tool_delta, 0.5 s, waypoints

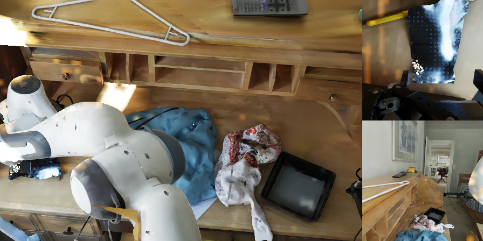R -448 1282 727, -23 97 -2, 14 1 -99, 83. Camera 1352, 0 83 56, 100 0 0

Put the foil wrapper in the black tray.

R497497509498502502500
